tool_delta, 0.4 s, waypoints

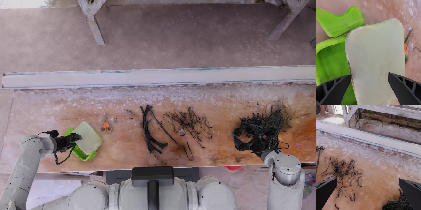R 395 990 226, -33 59 73, 91 -1 41, 89. L -419 1195 217, 41 87 29, 71 -50 49, 65. Camera 1271, 1 94 33, 100 -1 0

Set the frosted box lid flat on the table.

L498504524500499500499
